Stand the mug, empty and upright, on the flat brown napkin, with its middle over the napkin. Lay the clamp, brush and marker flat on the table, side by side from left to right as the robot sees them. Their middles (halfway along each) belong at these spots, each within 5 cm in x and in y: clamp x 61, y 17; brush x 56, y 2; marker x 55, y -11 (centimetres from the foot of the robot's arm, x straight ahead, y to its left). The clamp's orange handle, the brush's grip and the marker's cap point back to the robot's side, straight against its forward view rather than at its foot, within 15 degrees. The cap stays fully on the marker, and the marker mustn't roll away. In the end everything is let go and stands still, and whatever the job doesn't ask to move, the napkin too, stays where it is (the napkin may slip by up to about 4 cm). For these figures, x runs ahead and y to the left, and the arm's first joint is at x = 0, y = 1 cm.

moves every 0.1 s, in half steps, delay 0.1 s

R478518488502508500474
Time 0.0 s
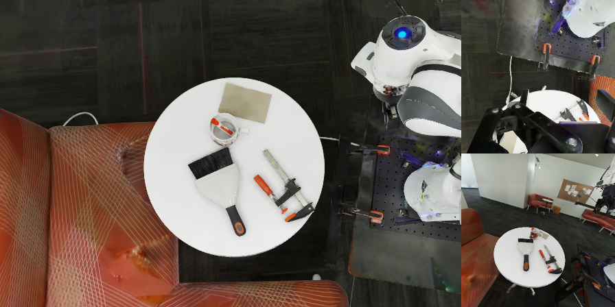C581 R591759316524596488504486401088e678675268

R459536475506514501474
R455536474506516501477
R445544465506518501487
R436550461507522504500
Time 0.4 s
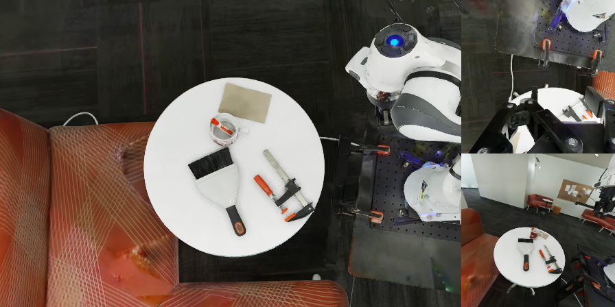C581 R588762313524596489500488401064e676674268

R428556457507526504500
R441546464505522503500
R441546464505522503500
R435548463507524504500
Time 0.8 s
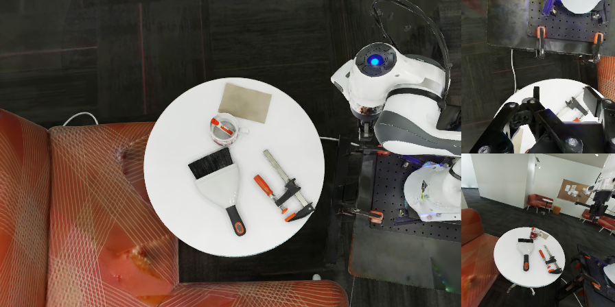C581 R579769308522597490490491401062e670672269

R428554459507528504500
R441544464505522503500
R439548464505522503500
R435550463507524504500
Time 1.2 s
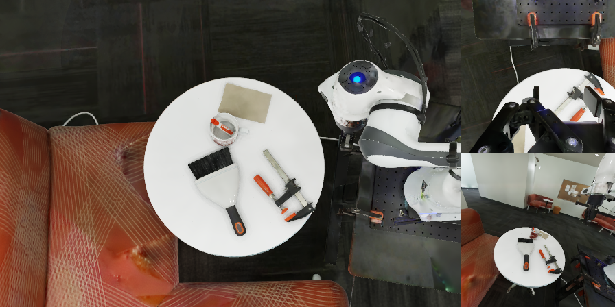C581 R571776303520598491480495402062e663670270

R428556457507528504500
R443546465505522503500
R441548464505522503500
R435550463505524505500
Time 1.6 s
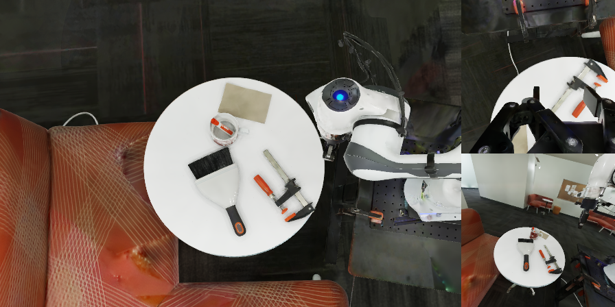C581 R563783298518598492470498405062e655669271

R428554459505528505500
R439542464503522503500
R437544463503522503500
R429546463505526505500
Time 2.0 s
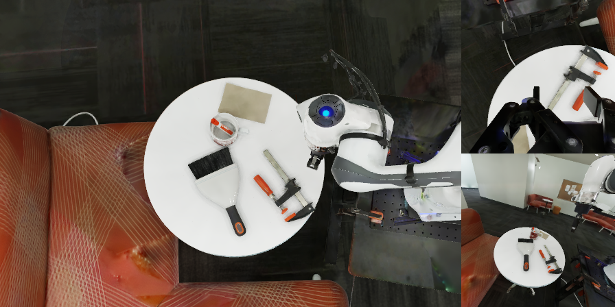C581 R555791293516599493460500408062e647668271

R422552459505528505500
R434542467503522503500
R433544464503522503500
R427548463503526505500
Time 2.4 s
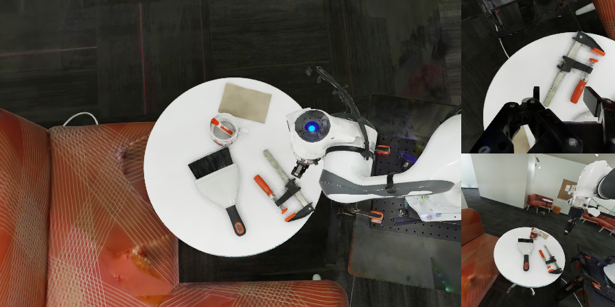C581 R547798288514599495451502413062e638669271

R420552459503528505500
R435544465503522505500
R433546464503522503500
R427548461503526505500
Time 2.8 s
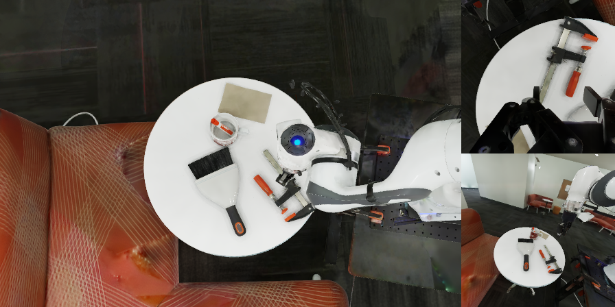C581 R539805283511599496442503419062e628670271

R420552457503528505500
R433544464501522504500
R431548462501522504500
R427550461503526505500
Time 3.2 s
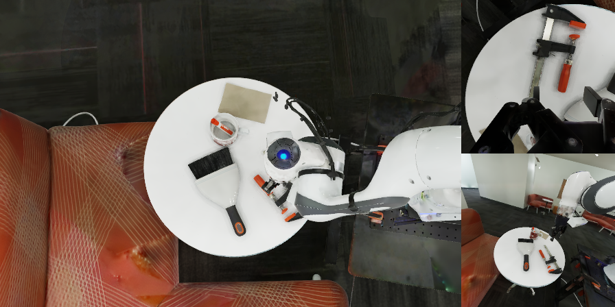C581 R530811278509600497434504425062e618673271

R420554457502528507500
R433544462501522504500
R433548464501522504500
R429550463503526505500
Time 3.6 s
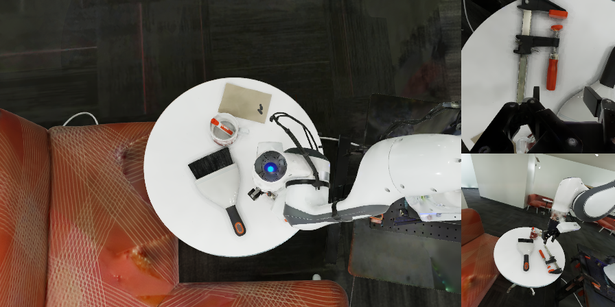C581 R522818273507600498426504433062e608677270

R420554459502528507500
R433546464503522505500
R431548464503522505500
R430548468503524505500
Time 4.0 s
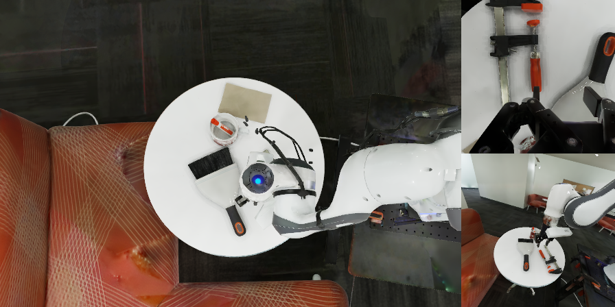C581 R514825268505600498419503441062e600683268

R429548470502524507500
R435544473502522507500
R451532483503516505500
R456526487503514505500
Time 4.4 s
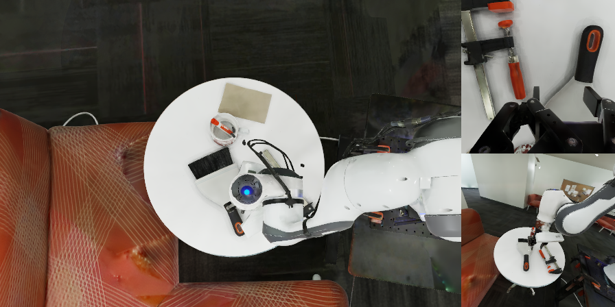C581 R506832263503600499414502450062e592688266

R459520490501512504500
R461518490501512504500
R466516489501512504500
R469514490501510504500
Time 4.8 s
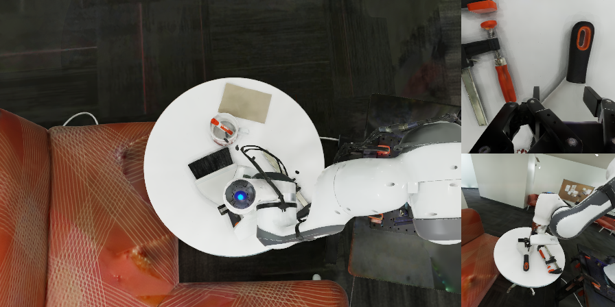C581 R502835261502600499411502454062e589692264

R471512491501510504500
R473512491501510504500
R473512491501510504500
R477510492501508502500
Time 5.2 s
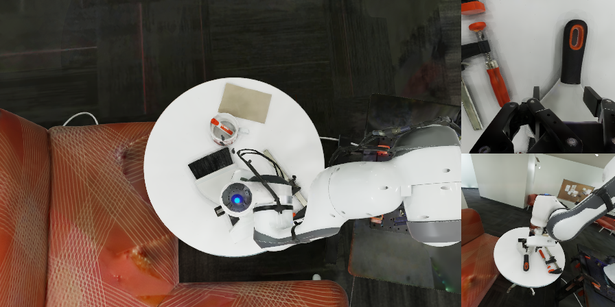C581 R500837260502600500410501457062e587694263

R481506495501506502500
R484502498501506502500
R488500499
R490498499
